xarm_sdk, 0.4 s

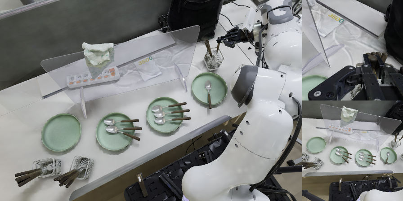R 579 -452 238, 59 53 -61, 64 -77 -4, 15. Camera 138 173 1039, 34 -17 -92, -45 -89 0
arm.set_servo_cartesian([579.1, -452.3, 238.1, -176.2, -52.0, 37.0])
arm.set_gripper_position(145)

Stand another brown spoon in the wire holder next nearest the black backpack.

arm.set_servo_cartesian([577.7, -458.0, 220.5, -179.5, -51.8, 39.6])
arm.set_gripper_position(2)
